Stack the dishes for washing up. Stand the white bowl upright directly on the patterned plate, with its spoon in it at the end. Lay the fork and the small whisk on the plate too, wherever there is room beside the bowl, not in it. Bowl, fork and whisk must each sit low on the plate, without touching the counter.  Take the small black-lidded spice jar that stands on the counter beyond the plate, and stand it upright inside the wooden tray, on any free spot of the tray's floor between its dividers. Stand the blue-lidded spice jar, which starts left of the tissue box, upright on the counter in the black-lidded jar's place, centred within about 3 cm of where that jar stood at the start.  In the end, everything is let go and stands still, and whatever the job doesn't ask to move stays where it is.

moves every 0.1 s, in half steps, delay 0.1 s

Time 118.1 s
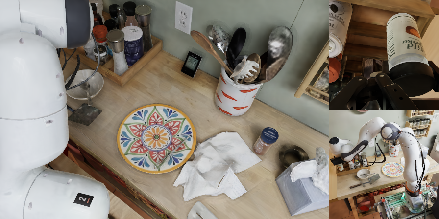C555 R405666471517589542409498541050e445567345

R506496502502504494490
R504496501
hold
hold
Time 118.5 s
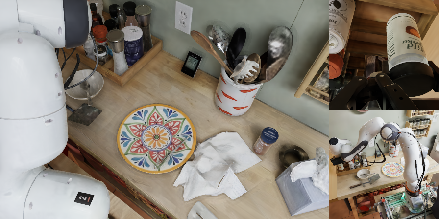C555 R405665471520588542409500542050e444567345

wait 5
R501504503
R503508507
R505512511
R505514513
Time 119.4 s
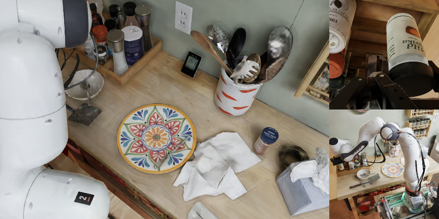C555 R406665471520588542410500543050e444567345

R504516515
R503516517
R503518517
R500516517
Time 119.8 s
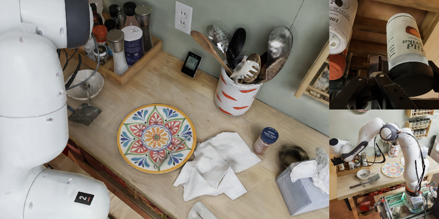C555 R408667473521588542410501543050e445568346

R498516513
R495518511
R493520510
R493518510
